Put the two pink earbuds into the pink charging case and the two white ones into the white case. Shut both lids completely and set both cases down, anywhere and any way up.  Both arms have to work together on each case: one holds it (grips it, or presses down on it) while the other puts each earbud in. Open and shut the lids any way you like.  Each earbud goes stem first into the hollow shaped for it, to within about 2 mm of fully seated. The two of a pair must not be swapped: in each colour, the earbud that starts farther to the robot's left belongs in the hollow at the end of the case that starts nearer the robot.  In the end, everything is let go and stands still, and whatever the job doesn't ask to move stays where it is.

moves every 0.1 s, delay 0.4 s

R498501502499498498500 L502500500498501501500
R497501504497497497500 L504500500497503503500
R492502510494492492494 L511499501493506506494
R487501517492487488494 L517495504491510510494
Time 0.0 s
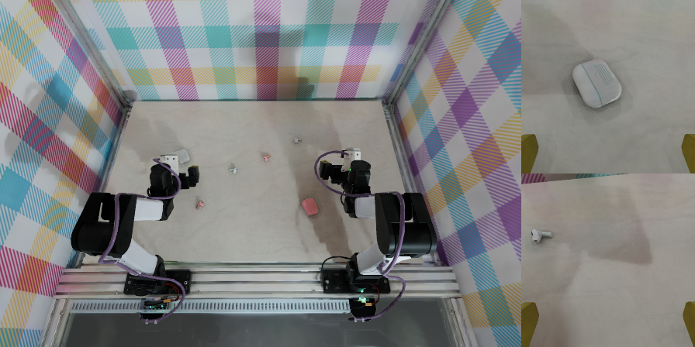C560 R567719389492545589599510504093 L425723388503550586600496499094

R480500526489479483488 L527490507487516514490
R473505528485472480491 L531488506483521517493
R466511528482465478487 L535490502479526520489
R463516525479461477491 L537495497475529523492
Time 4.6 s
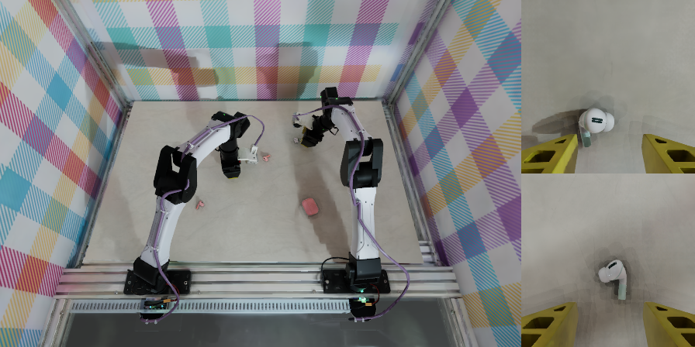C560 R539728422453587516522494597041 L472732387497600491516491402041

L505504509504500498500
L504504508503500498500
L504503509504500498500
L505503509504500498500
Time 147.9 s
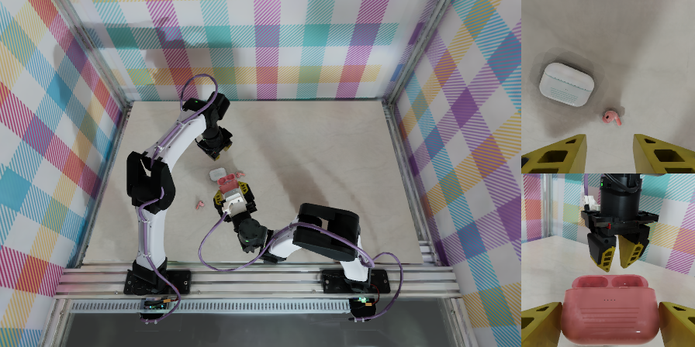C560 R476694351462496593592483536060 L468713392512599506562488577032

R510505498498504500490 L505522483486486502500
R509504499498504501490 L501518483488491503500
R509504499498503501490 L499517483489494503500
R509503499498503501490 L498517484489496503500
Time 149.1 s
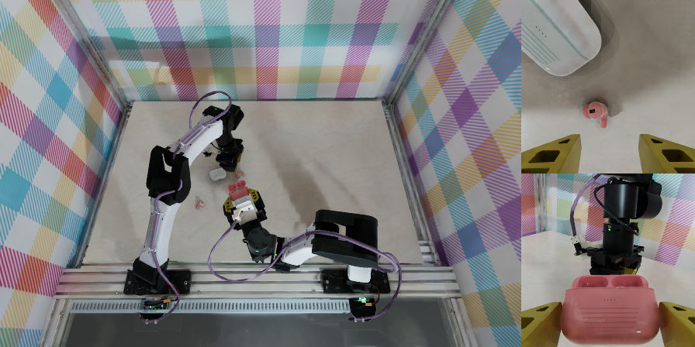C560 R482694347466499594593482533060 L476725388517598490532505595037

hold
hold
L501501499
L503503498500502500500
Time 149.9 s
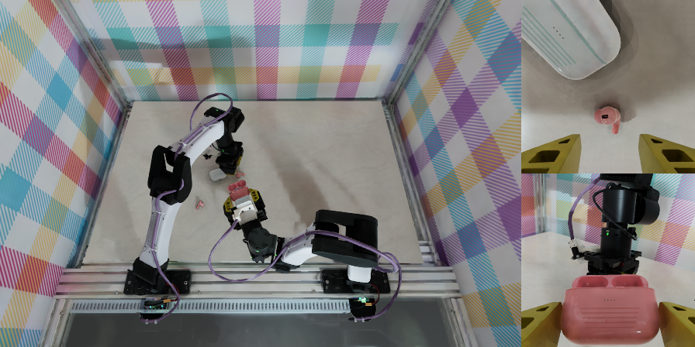C560 R482694347466499594593483533060 L476726386516598487532507595037

L506515503503502498500
L507512507504502498500
L507510508505502498500
L506510506504502498500
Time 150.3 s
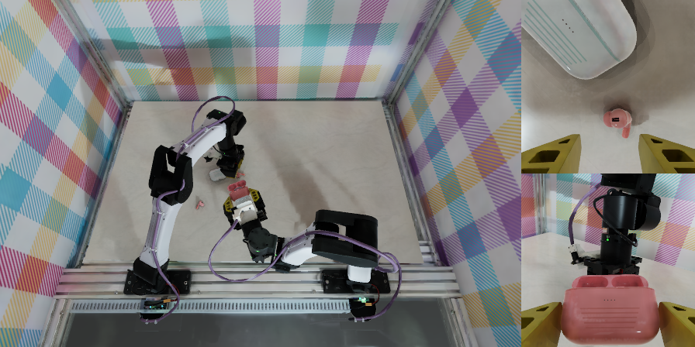C560 R482693347466499594593483533060 L476729383514598484533511594037

L505510505503502498500
L504508506503501498500
L504507507503501498500
L504507506503501498500
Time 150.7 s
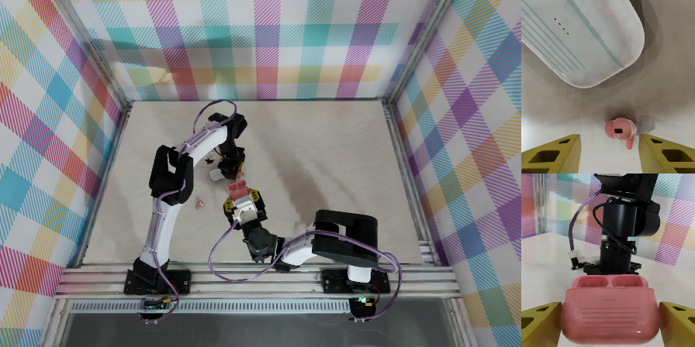C560 R482693347466499594593483533060 L477731383514598484534510594037

L504508505503501499495
L503508505503501499495
L503507505503501499495
L503507506503501499500
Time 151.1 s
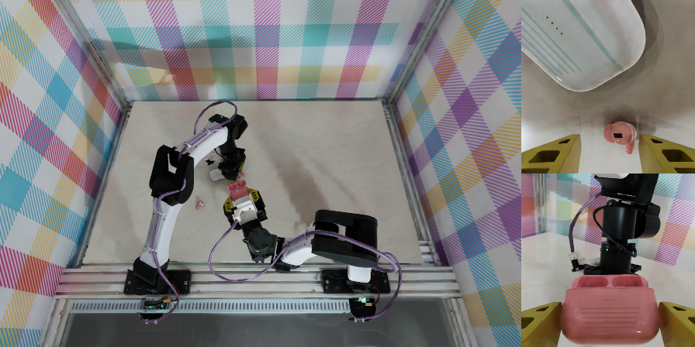C560 R482694347466499594593483533060 L477732383515598485534509594037

L503506506503501499500
L503505505502501499500
L502504503
L501504501
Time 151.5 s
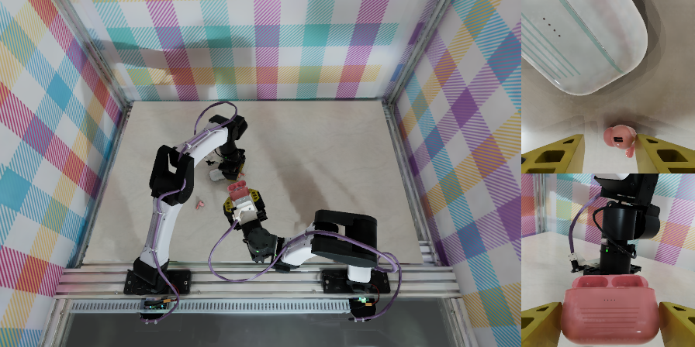C560 R482694347466499594593483533060 L477733383515598485534509594031

L500503500
L500501500500501500495
L500500500500501500495
L500500500500501500494
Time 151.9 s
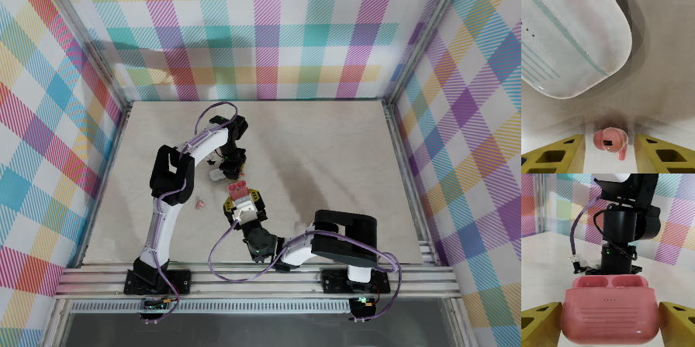C560 R482694347466499594593483533060 L478734385516598487534507594031

L500500500500501500494
L500499500500501500494
L500499500500501500494
L500499500500500500495
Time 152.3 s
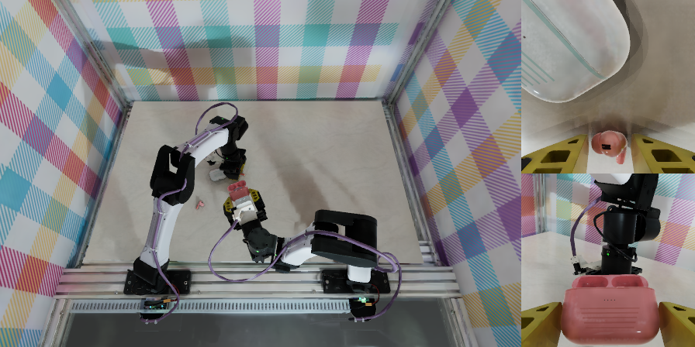C560 R482694347466499594593483533060 L478734385516598487534507594025

L500499500500500500495
L500499500500500500507
hold
hold
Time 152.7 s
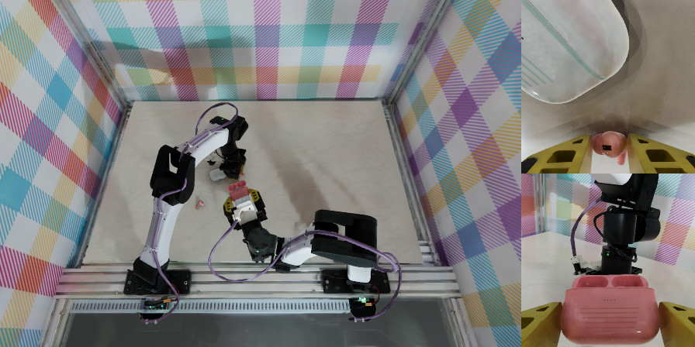C560 R482694347466499594593483533060 L478734385516598487535507593022

hold
L500495500
L500490500
L500480500
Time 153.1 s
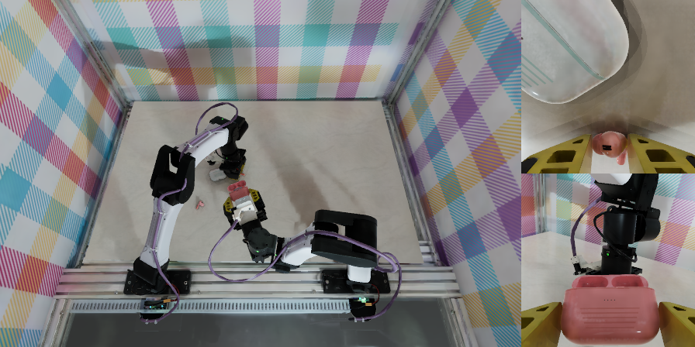C560 R482694347466499594593483533060 L478734385516598487535507593022

L500471500
L499470498
L497474495
L495479494499501501500
L493481495500503501500
R497500503 L488473500505508502500
R494501506500500501490 L482465504509513503500
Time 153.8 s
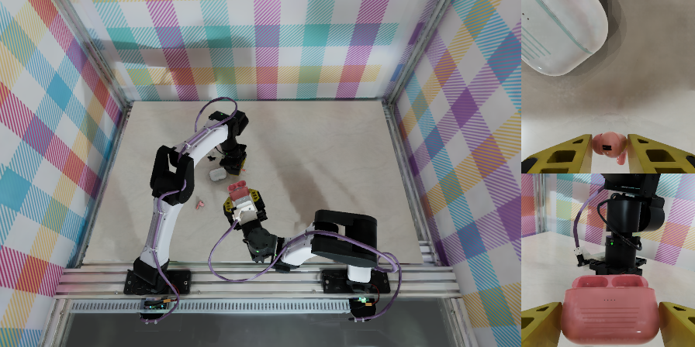C560 R482694347466499594593483533060 L479728386516598488535505594022

R485502516501501503490 L471449510516521505500
R476500525502501505490 L462433515522528507500
R462496539504501510490 L450414520527536511500
R453493546506501513490 L439405522529541516500
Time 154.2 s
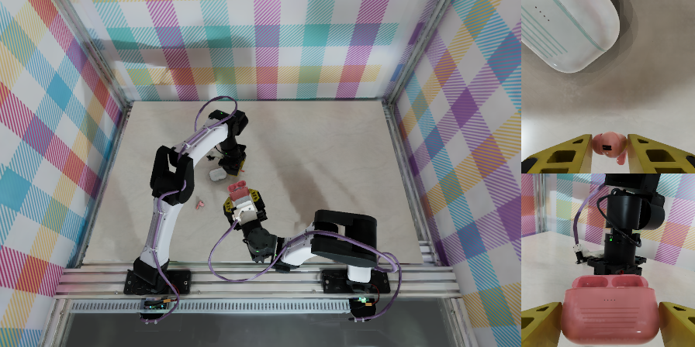C560 R482695347466499594593482533060 L478728385514598486541507591022

R443493555508500515490 L436407522527542520500
R438494560509500515490 L437412520524542524500
R440494558510500514490 L443424515519536524500
R445493554511500512490 L449433510516531524500
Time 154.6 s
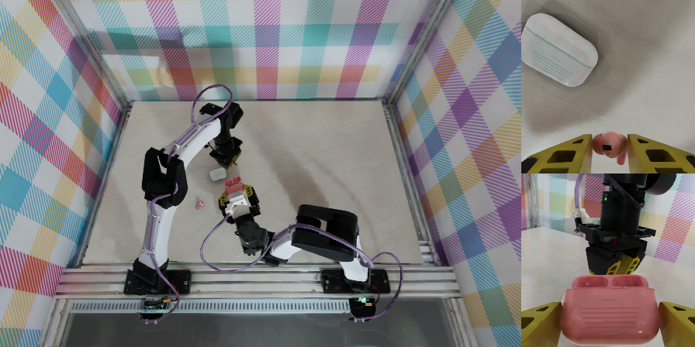C560 R474700358471498596595484528060 L469712389507600502567494574022

R454493542510499509490 L458448505512523519500
R461493534509499507490 L466457503511516515500
R472492523507498505490 L474471502509509510500
R479492516505498503490 L480482501509504506500
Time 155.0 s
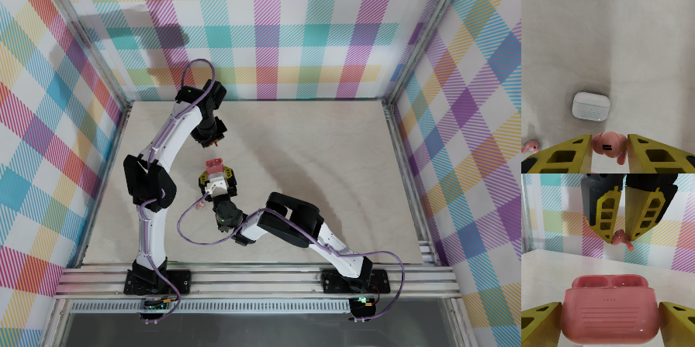C560 R458703376476489596597493523060 L457695396496598519589495545022

R486494509503498500490 L484492501509501504500
R490494506502498499490 L487496504510499502500
R492496504501497499490 L489495511512499501500
R492497504501497499490 L491494513513498500500
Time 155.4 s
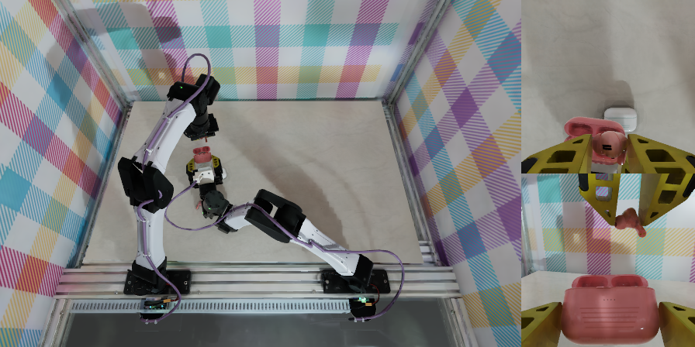C560 R448704388480479596598500521060 L450691396487596523596506527022

R492497504501497499490 L491490514514498499500
R493496504501497499490 L491486513514498499500
R494494503 L491480513513498499500
R495491501502498502490 L492477512512497499500
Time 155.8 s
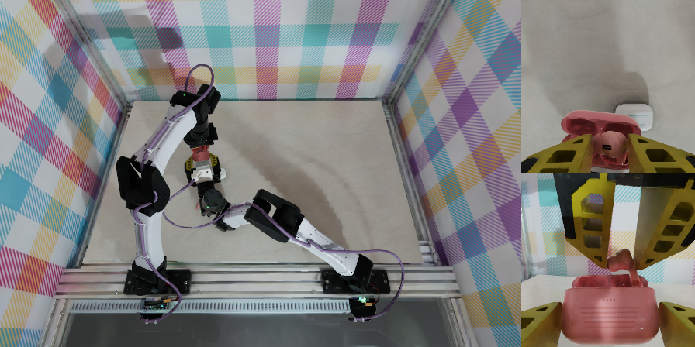C560 R447703388480478596598500520060 L449699394485597520596510525022

R496491499502498502490 L492477511511497500500
R496492497502498502490 L492478509511497499500
R497492497502499502490 L493478509510498499500
R498492498 L493478509510498499500
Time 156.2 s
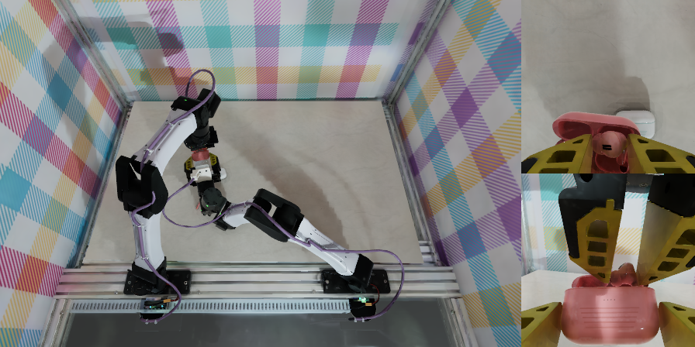C560 R446704390479480596598497521060 L448702395485596523596509525022

R500494499 L494480508509498499500
R502499499 L496486507507498500500
R503503499 L496492503504499500500
R503504500 L497498501
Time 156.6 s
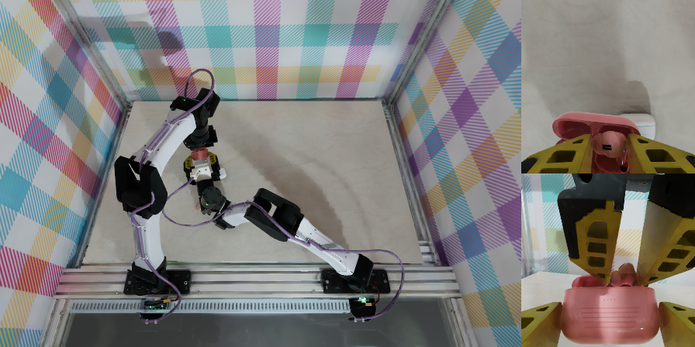C560 R445703390478478595597498522060 L448700396485596525596508526022

R503505500 L497501499
R503505500
R502505500
R502505500
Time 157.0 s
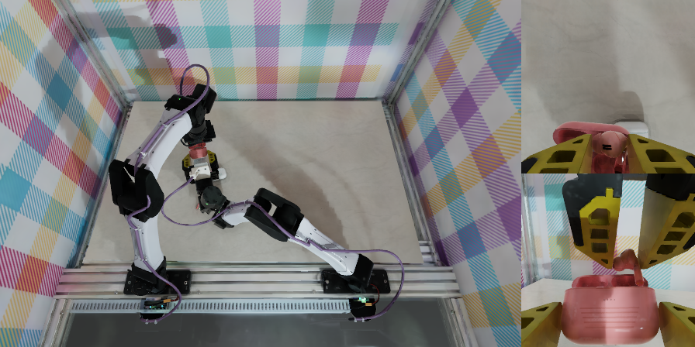C560 R445701390477476594597499523060 L447696398486594531596505528022

R502505500
R503505500
R502505500
R502505500
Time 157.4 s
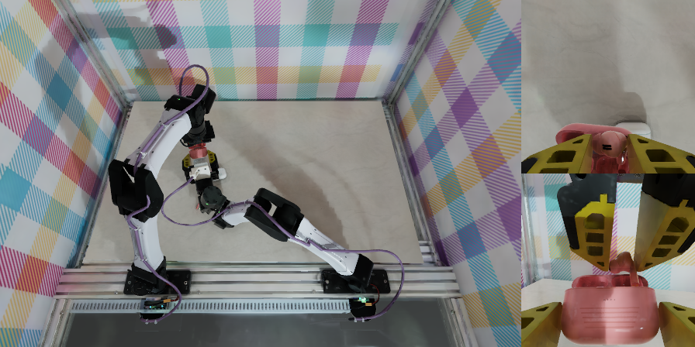C560 R445701390478476594597499523060 L447696398486594531596505528022

R501504499
R501504499
R500503499
hold
hold
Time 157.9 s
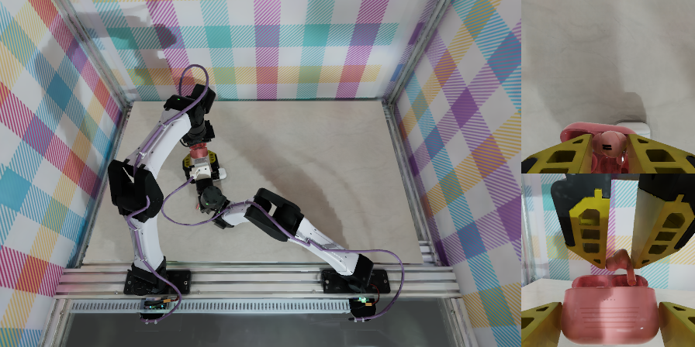C560 R446702390479477595598499522060 L447696398486594531596505528022

hold
L501500499501500501500
L502501499503501502500
L504501499505502503500
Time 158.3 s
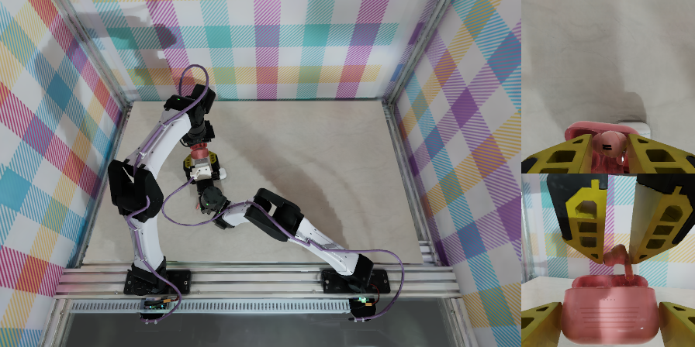C560 R446702390479477595598499522060 L447696398486594531596505528022

L506499502508503503500
L507497504508503503500
L508496506507502502500
L507497506505502501500
L506498505504501500500
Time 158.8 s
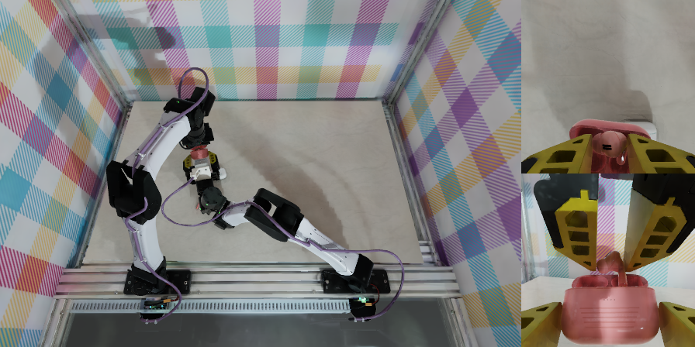C560 R446702390479477595598499522060 L445698396483593532596507528022

L506501501
L506502500
L506502499
L506502499
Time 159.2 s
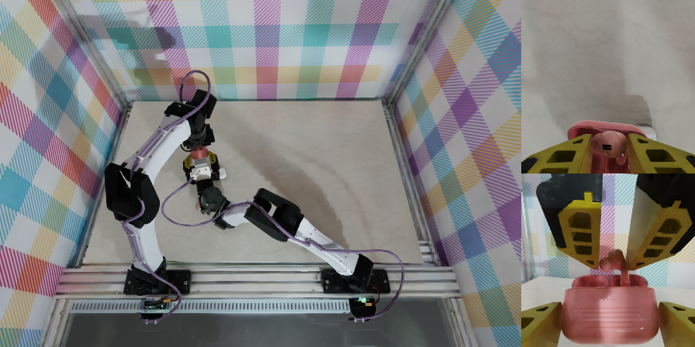C560 R446702390479477595598499522060 L446697396483591536596507528022

L505501500
L505500501
L504499502
L504499501
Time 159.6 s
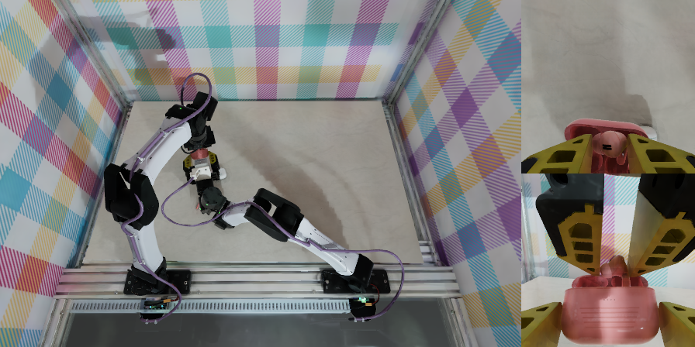C560 R446702390479477595598499522060 L446698396483591537596507527022

L504499501
L504499501
L504499501
L502500501
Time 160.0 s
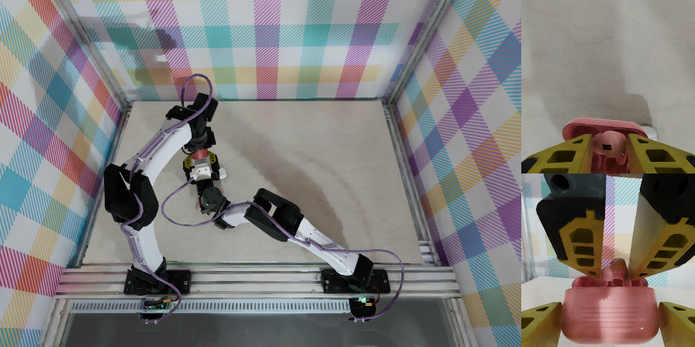C560 R446702390479477595598499522060 L446699396483591538596507527022

hold
hold
hold
hold
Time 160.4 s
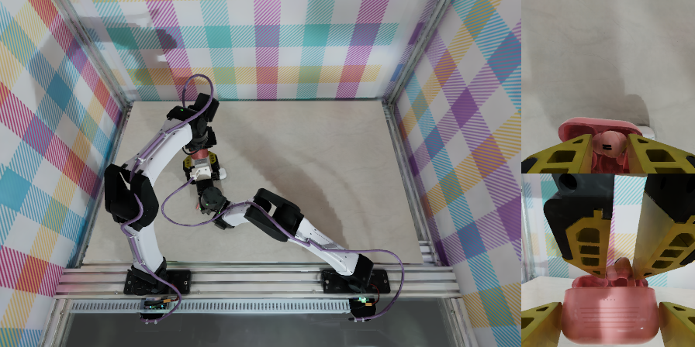C560 R446702390479477595598499522060 L447698396483591539596507526022

L501500499
hold
L503501498
L505501497500499498500
L506502496
L505502496501498498500
L504502495
L502502495
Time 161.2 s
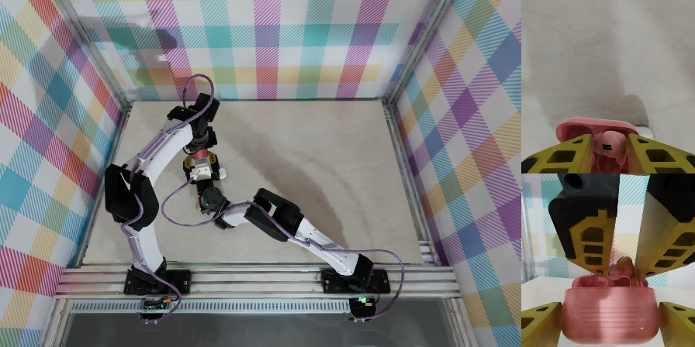C560 R446702390479477595598499522060 L448698396483591539596507526022

L501503495
L501504496
L501503496
L502504496
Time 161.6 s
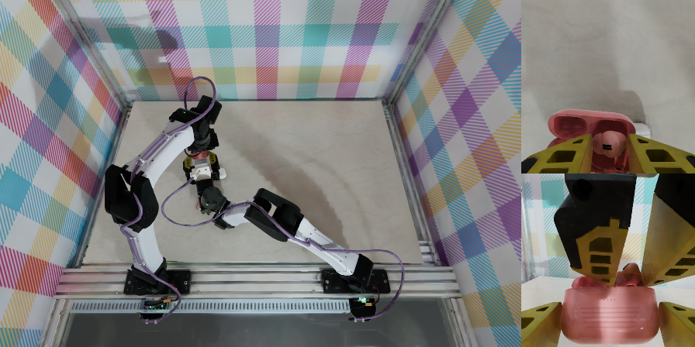C560 R446702390479477595598499522060 L449700394484591539596506527022

L502504496
L502504496
L502504496
L502504496
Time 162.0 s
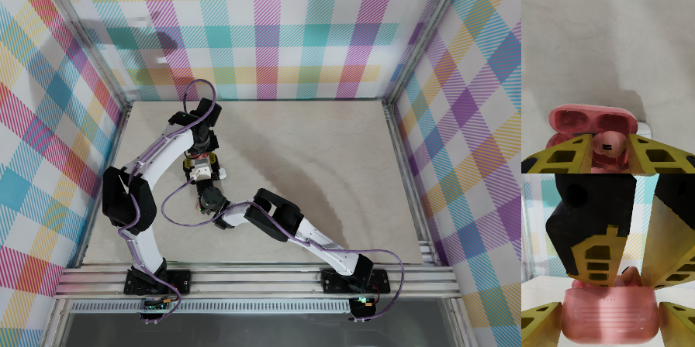C560 R446702390478477595598498522060 L449700393484590540596505528022

L502503496
L502503496
L502503496
L502503496
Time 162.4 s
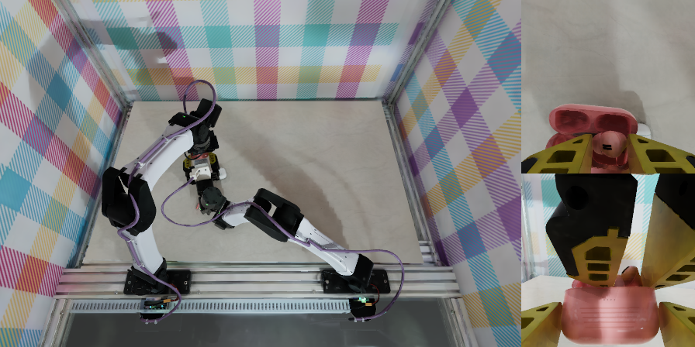C560 R446702390478477595598498522060 L449700393483590541596505528022

L502503496
L502503496
L501503496
L501503497
L500502498
L500502498
L501502498
L501502498
L501502498
L500502498
L500502498
L500502498
L500502498
L500502498
L501502498
L501501499
hold
L500501499499501499514
L501501499499501499507
R500498501
R501497501 L498500500
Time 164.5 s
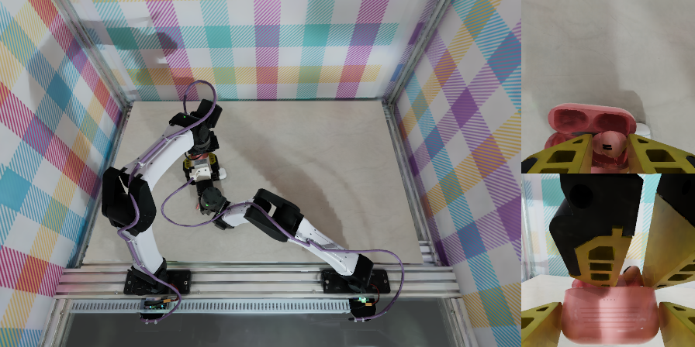C560 R446703390478478595598498522060 L449700393483590541596505529022

R500497501
R500497501
R500497501
R500497501
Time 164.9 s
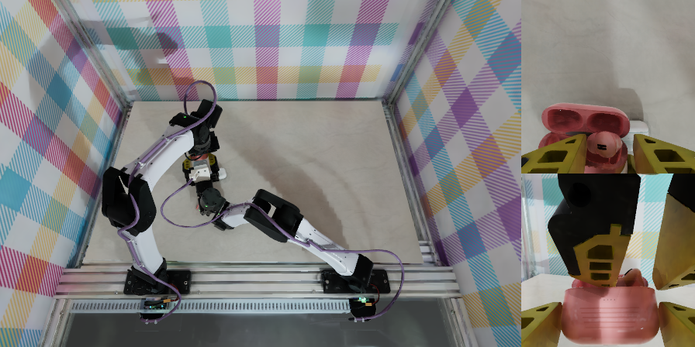C560 R445703389478478595598498522060 L450700393485590540596504528029

R500497501
R500497501
R500498501
R500498501
R500498501 L499498500
R501498501 L500495499
R501498501 L500485497
R501498501 L501475496
R505498502 L502466497
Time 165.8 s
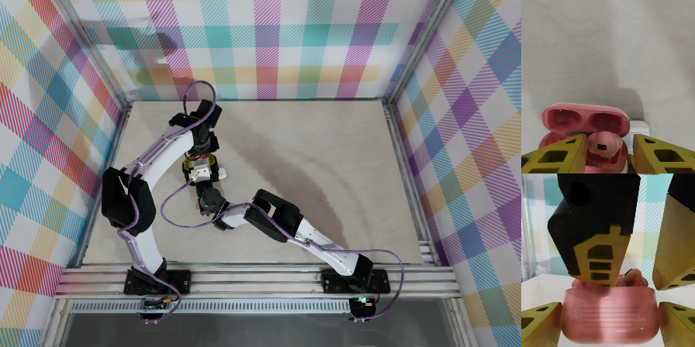C560 R445703389478478595597498522060 L449700393484590540596504528029

R509499504499502500490 L502459501
R520501507497504498490 L503459508504499501500
R528500508495506496490 L503462513505499502500
R541494511494508495490 L502473515504498503500
R551483515493511497490 L503483516503498503500
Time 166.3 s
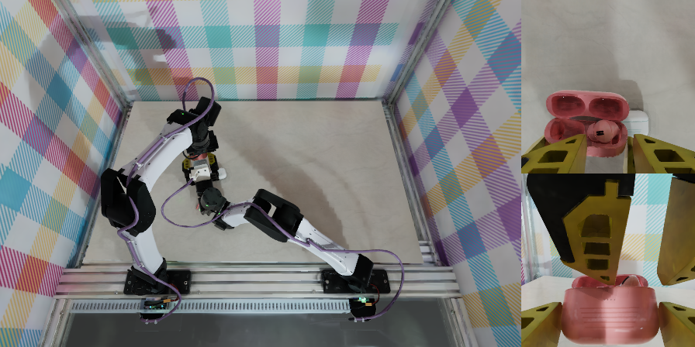C560 R446703390477476595597498523060 L450695389486592536596504526029

R564479521492514497490 L502492515502498504500
R572483525490516496490 L501495514503498504500
R571491523489517495490 L500500510502500503500
R567498521489517495490 L499505507501501503500
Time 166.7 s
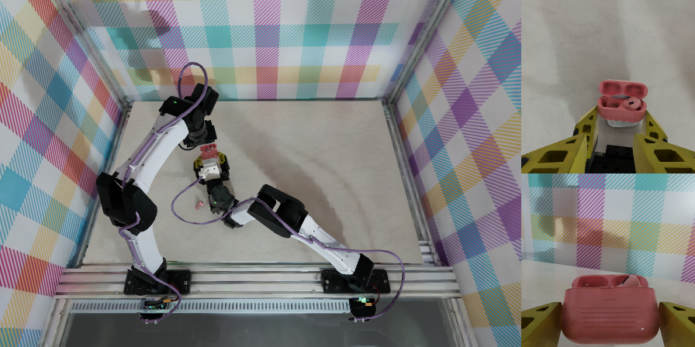C560 R458707394481484597598491517060 L451684390488592537597502526029

R554502514489515495490 L498516499496505503500
R545503509490513495490 L495527490492509504500
R532502504492510496490 L492537479487514504505
R524500500494509497490 L491539472485517502505
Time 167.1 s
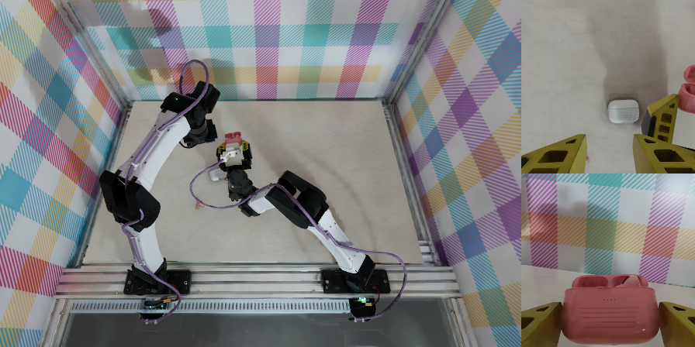C560 R480702404494491599599488505060 L451685389488593535597503525029

R516499497495507499490 L491541467484520497505
R511499495496506499490 L490544466483522494500
R509497494497506500490 L492544470484521491500
R508496494498506500490 L495543476486520490500
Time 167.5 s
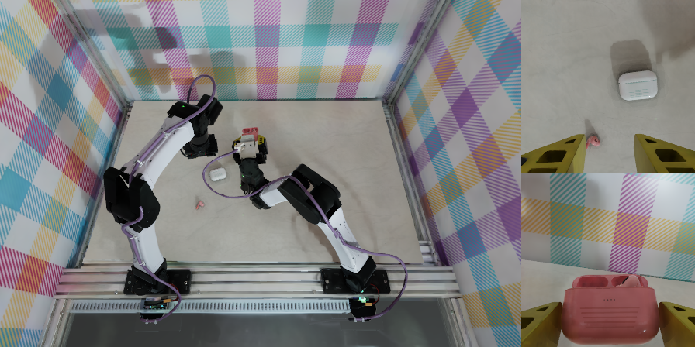C560 R491703408501497600599483499060 L450700378487598513599512511033

R508495494498506500490 L498535486492517490500
R509495494498506501490 L499530492495515490500
R507495495499505501490 L500522502499511492500
R505496496499504501490 L500515508502508494500
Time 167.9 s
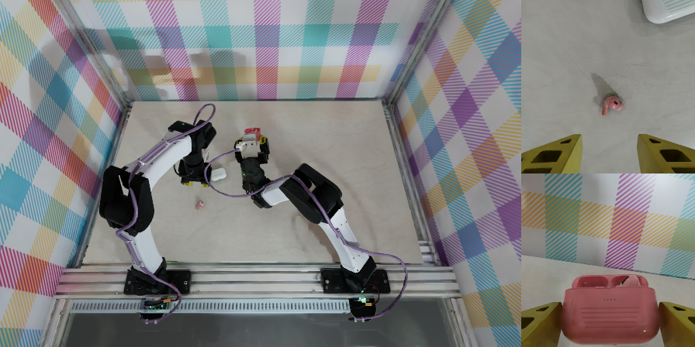C560 R491704408501499600598482499060 L445717360492599485599506491035

R503500498 L500509514504505497500
R501503498 L499507515505504499500
R499503498 L498505516505502500500
R498501498 L498505516505502501500
